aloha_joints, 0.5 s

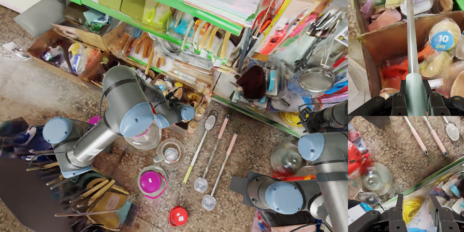R joints -71 -60 -129 -82 90 -119, 304 -511 643, 0 1 -100, 67 74 0, 35. L joints -137 -140 -112 -30 123 -113, 346 126 254, 27 51 -82, 88 -48 0, 23. Camera -11 -34 1509, 23 7 -97, 28 -96 0
[-2.392, -2.449, -1.958, -0.529, 2.144, -1.973, 0.26, -1.232, -1.050, -2.245, -1.423, 1.579, -2.081, 0.40]

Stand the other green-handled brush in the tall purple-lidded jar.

[-2.304, -2.113, -2.064, -0.699, 2.161, -1.869, 0.00, -1.232, -1.050, -2.245, -1.423, 1.579, -2.081, 0.40]
